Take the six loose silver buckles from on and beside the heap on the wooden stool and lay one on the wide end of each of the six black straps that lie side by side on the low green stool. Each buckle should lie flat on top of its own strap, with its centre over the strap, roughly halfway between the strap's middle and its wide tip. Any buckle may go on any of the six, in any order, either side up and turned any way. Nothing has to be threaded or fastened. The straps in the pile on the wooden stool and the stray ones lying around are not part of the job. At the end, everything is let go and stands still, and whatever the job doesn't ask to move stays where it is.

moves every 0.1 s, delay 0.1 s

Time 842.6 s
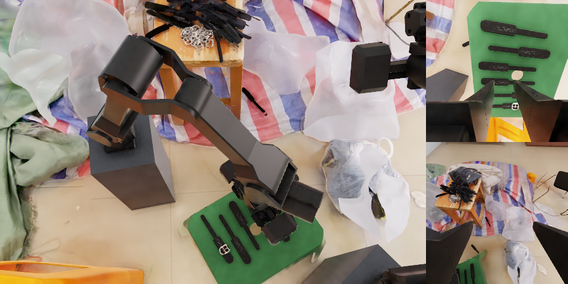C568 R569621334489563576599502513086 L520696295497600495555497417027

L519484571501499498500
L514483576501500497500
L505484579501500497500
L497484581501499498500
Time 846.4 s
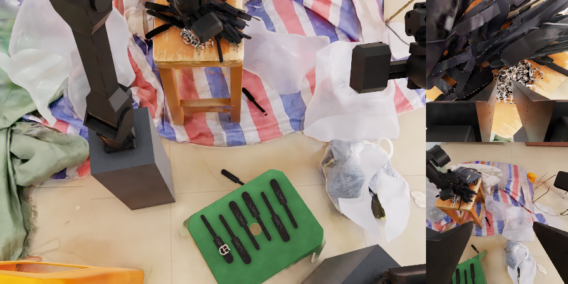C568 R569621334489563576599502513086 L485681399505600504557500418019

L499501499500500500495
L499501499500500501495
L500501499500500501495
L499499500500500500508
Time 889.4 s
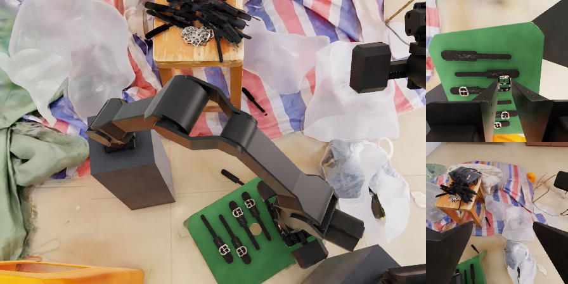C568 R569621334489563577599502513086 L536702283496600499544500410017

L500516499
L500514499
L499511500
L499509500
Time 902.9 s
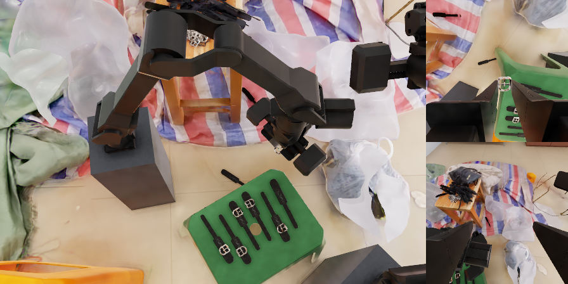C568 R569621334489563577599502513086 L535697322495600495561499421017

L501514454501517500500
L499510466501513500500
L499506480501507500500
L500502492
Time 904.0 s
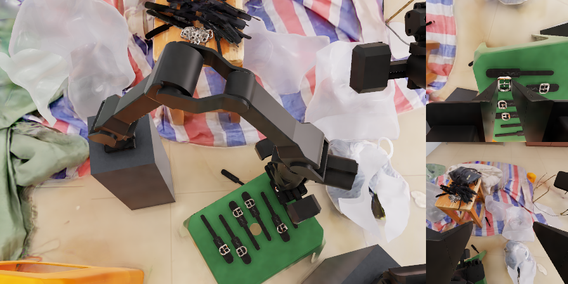C568 R569621334489563577599502513086 L535703305494600498540500409017

L500515500500501500500
L500514501
L501510500
L500508500
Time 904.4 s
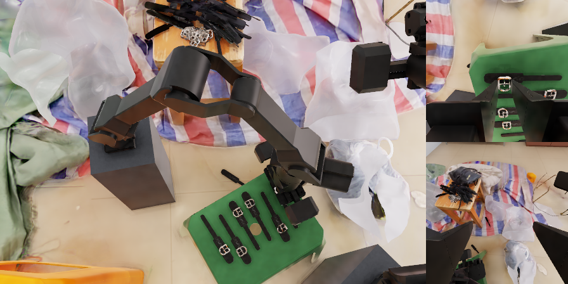C568 R569621334489563577599502513086 L535708305495600498540500408017

L500508500
L500507500
L500504500
L500502500500501500516
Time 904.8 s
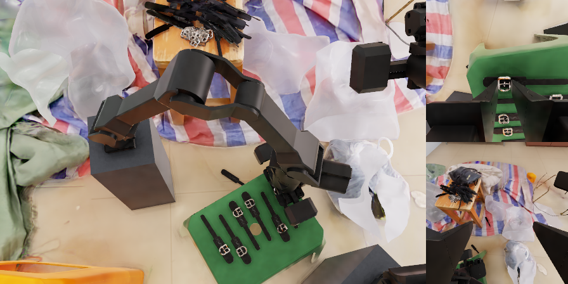C568 R569621334489563577599502513086 L535711305495600498540500408017

L500501500500501500516
L500501500500500500508
hold
hold
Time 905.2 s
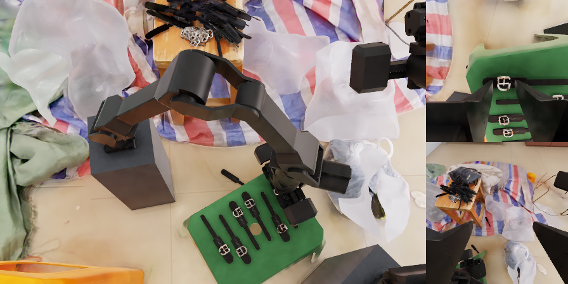C568 R569621334489563577599502513086 L535711305495600498540500408031

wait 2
L500495500
L499492500
L500487500
L501485500
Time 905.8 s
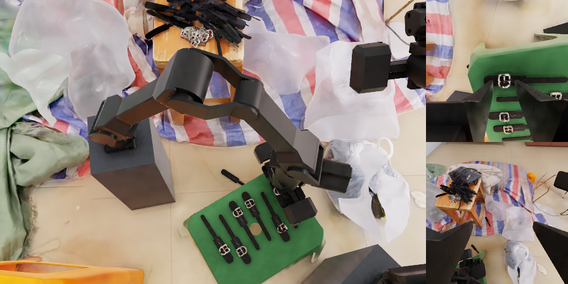C568 R569621334489563577599502513086 L535710305494600498540500408031

L501484500
L501484500
L501488500
L501494500
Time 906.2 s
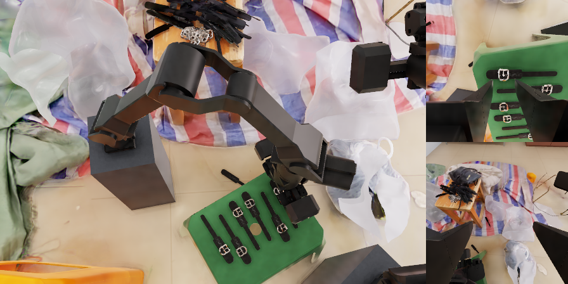C568 R569621334489563577599502513086 L535704305494600498540500408031

hold
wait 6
L498493494
L490473479500496500500
L478450463499493500500
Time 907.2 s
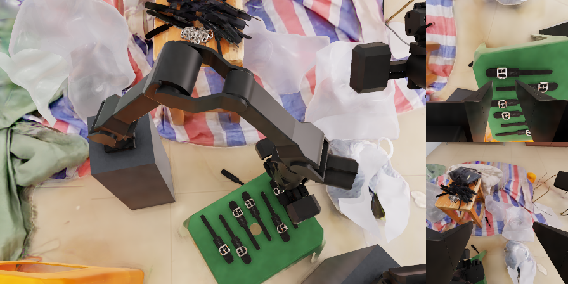C568 R569621334489563577599502513086 L534701303495600498540500408031

L466435455499491500500
L458434459499490501500
L458443469499491501500
L469463483500494501500
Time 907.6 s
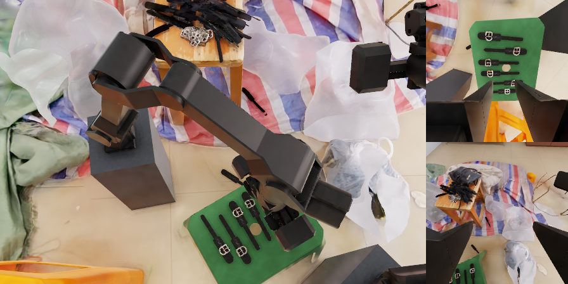C568 R569621334489563577599502513086 L521676287495600497551500414031

L487484494
L497498499
hold
hold
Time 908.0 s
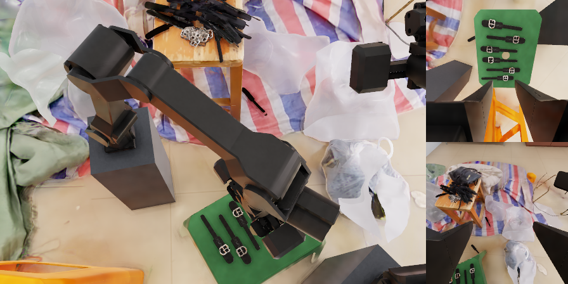C568 R569621334489563577599502513086 L516669284495600497554500416031

hold
hold
hold
hold
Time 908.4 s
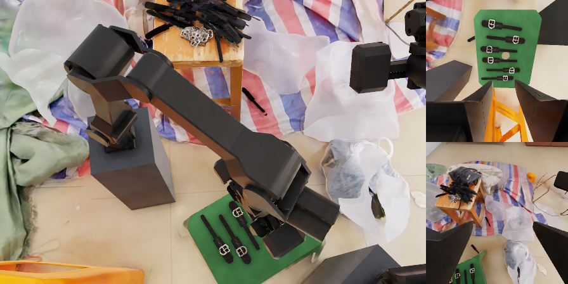C568 R569621334489563577599502513086 L516669284495600497554500416031

hold
hold
hold
hold
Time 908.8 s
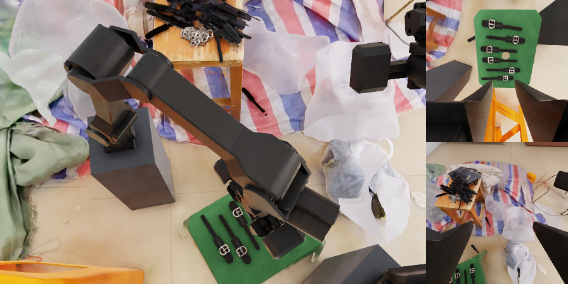C568 R569621334489563577599502513086 L516670284495600497554500416031

hold
hold
hold
hold
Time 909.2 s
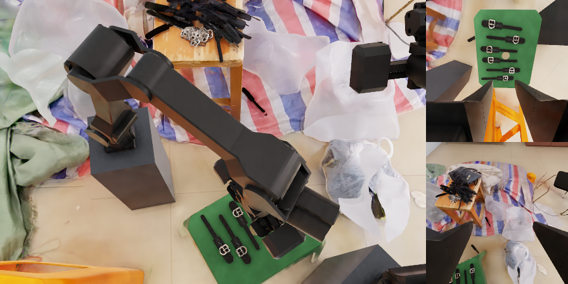C568 R569621334489563577599502513086 L516670284495600497554500416031

done
